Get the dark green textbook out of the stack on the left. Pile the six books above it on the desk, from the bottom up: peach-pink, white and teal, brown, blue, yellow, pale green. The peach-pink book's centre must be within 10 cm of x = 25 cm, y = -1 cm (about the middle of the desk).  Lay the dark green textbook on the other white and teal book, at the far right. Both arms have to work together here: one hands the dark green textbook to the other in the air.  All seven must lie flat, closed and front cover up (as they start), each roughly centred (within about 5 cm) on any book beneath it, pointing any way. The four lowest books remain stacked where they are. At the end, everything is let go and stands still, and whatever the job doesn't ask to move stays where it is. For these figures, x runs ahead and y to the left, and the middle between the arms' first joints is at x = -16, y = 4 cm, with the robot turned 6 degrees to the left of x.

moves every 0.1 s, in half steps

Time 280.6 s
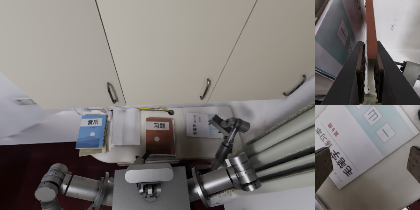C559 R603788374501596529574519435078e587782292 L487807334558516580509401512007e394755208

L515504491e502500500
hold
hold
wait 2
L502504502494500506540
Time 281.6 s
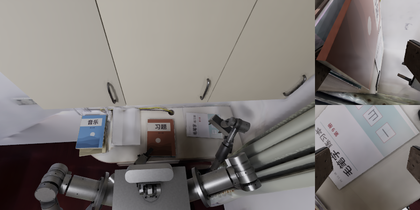C559 R603788374501596529574519435078e587782292 L490809335555532577519405526075e392757210

L504506506483500513500
L504508506483500513500
L504508506481500513500
L496502494490500507500e479516521
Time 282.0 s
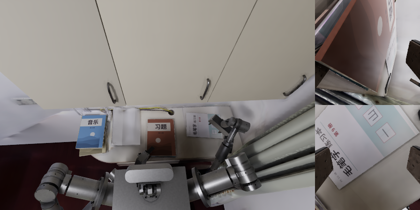C559 R603788374501596529574519435078e587782292 L490810336552547572527411538078e390761214

L489496483e470498500
L485498479
L483498477
L483498477
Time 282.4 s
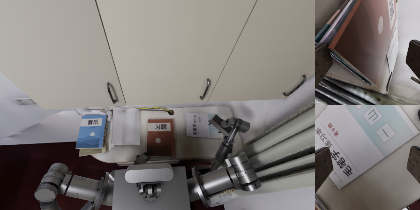C559 R603788374501596529574519435078e587782292 L487809332552547571528412538078e386759212

L481500475
L478480469
L474462465
L456450492506504492500
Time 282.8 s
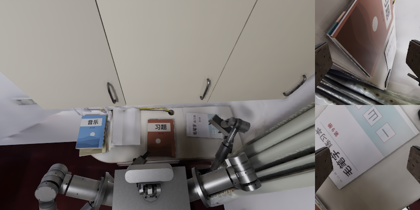C559 R603788374501596529574519435078e587782292 L482803326553546571526411537078e380752208

L439444521515506487500
L430440534519508489500
L434444530517508489500e385496550
L434440532517508487500e391488550
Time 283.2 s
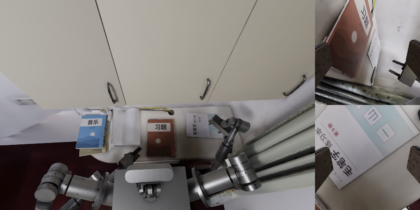C559 R603788374501596529574519435078e587782292 L469791332560531573518405526078e358751215

L434444530517510489500
L434444530517510489500
L434444530517508489500
L434444532517508487500
